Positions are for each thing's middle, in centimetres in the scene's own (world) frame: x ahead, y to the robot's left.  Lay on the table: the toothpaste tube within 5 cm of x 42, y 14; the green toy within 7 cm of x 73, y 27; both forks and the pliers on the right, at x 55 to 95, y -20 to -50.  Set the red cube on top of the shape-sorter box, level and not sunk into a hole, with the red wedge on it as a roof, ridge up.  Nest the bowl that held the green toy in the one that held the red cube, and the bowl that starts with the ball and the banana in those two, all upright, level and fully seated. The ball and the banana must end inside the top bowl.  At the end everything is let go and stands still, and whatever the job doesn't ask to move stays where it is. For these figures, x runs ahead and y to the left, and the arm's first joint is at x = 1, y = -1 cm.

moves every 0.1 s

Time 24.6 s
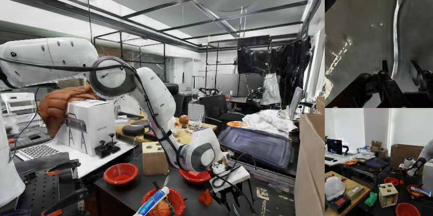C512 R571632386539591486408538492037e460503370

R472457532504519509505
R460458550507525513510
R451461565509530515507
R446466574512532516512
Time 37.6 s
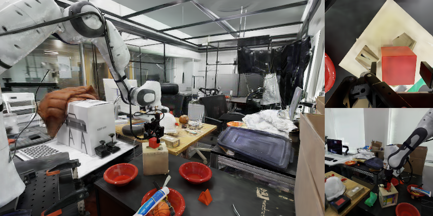C512 R487596467499600500427500568067e426456398

R494461496499502498500
R480465494496507496495
R467472491493512494495
R448491489489518491488
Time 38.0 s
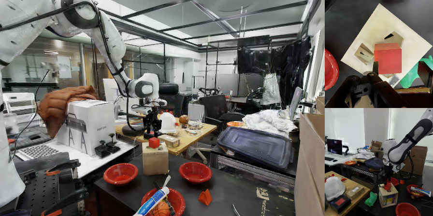C512 R483586468500600498431502572061e420450397

R434507488487521488492
R425523487485524487485
R421532487484526486492
R427536487483526487486
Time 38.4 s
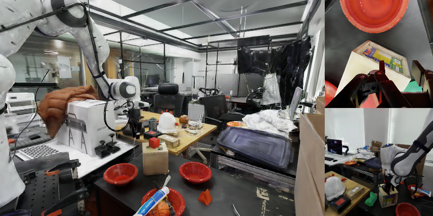C512 R457592466505598482449518584044e406449403

R436538489484525487493
R452539491486521488490
R466538494488518489500
R485533499491514490500
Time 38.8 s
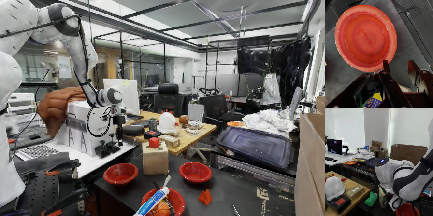C512 R437602463507594467467534588034e395454410

R497529502494511492500
R506520504496507494500
R509513504498505495500
R509507505499503495500
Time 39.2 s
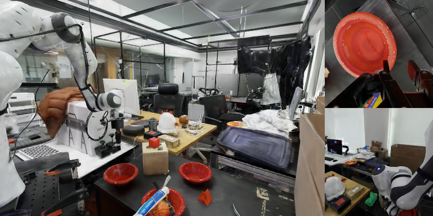C512 R436607462507592462473538588034e393459413

R508504504500503495500
R507503504500503496500
R506503503499502496500
R505504502499502496500
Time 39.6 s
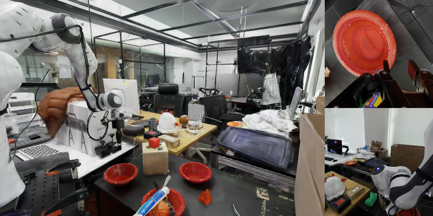C512 R437607463508592462475538589034e393460413

R503504502499501497500
R501503501
hold
hold
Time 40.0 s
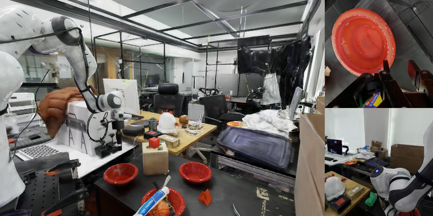C512 R437608464510592462477540589034e392462414

R501499499
R501498499
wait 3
R500507497
R500515494
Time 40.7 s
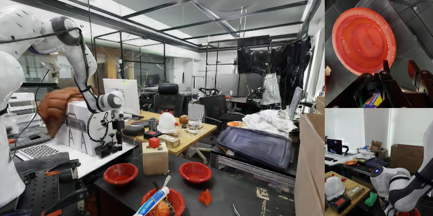C512 R438608463510592461477540589034e392463415

R502531489
R503544484
R504549484
R503549485
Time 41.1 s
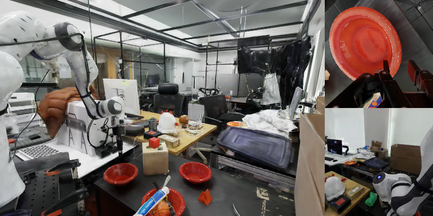C512 R439618458511591459478542588034e393467417

R501540490503499501500
R500531494503499502500
R499519500503499502500
R498511503503500502500
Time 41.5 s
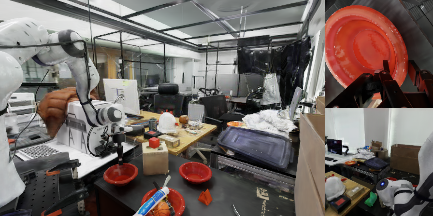C512 R440626454511591459478542588034e393473419

R498506506504500502500
R497505506504500502500
R497505505503499502500
R497505504503499502500
